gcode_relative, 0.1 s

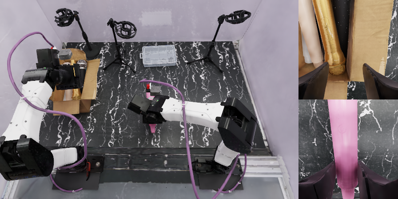R 197 -14 74, 50 1 -86, 1 -100 -1, 33. L 308 331 187, 61 1 -79, 8 -100 4, 55. Camera -131 -17 834, 49 2 -87, 1 -100 -2

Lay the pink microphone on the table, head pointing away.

T1 G91 G1 X0.0 Y0.0 Z0.0 A0.0 B-0.1 C-0.1 S0.0
T2 G91 G1 X2.6 Y3.8 Z-0.6 A-0.5 B0.1 C0.6 S54.0
